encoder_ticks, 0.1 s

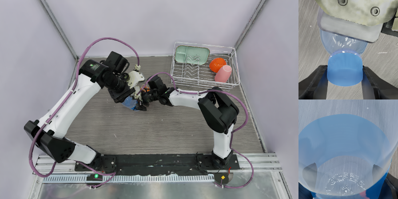R joints 44 113 71 7 -43 -40, 293 116 100, -5 91 -42, 97 15 20, 55. L joints -31 86 93 -76 5 31, 256 155 240, 26 -27 -93, -88 -46 -11, 31. Camera -115 16 852, 50 2 -87, -1 -100 -2
2545,3338,2852,2127,1559,1596,55,1692,3030,3105,1185,2109,2406,31

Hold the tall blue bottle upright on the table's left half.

2544,3341,2850,2126,1538,1595,43,1671,2990,3060,1198,2109,2609,20
